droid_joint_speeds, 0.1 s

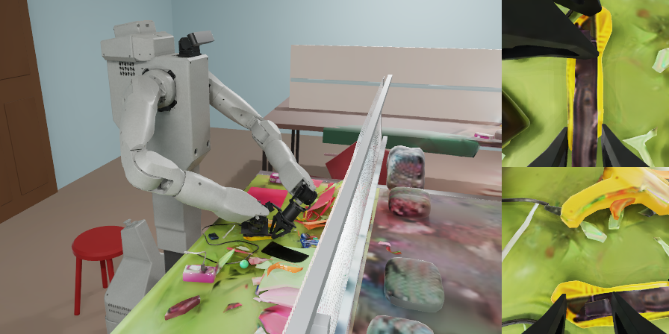R joints -52 -57 88 90 -24 7 62, 435 -178 31, -34 62 -71, 91 40 -9, 37. L joints 55 9 -83 -54 4 -21 81, 508 -135 15, -54 -31 -78, -50 86 0, 27. Camera 972 -1648 881, -33 88 -34, 94 35 0

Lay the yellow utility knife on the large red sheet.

[0.01, -0.03, -0.01, 0.02, 0.00, 0.01, 0.01, 0.67, 0.00, 0.00, 0.00, 0.00, 0.00, -0.01, 0.00, 0.90]
